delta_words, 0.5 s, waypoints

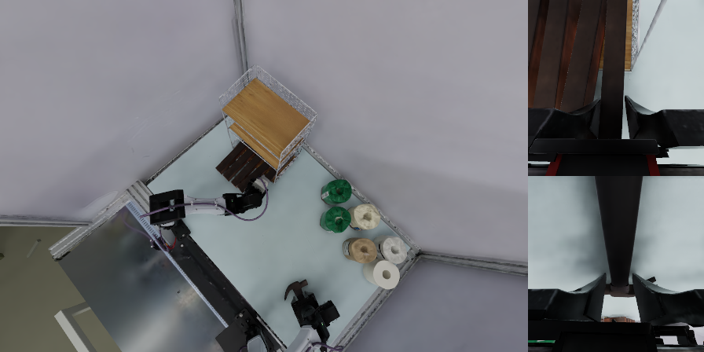R 166 1109 -272, 0 100 0, -92 0 -39, 51. L -16 1084 216, 50 55 66, 78 3 -62, 39. Camera 1124, 0 97 24, 100 0 0

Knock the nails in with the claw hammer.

R right 0 tipaway 0 close 1 L right 7 up 1 cw 1 tipright 1 close 1
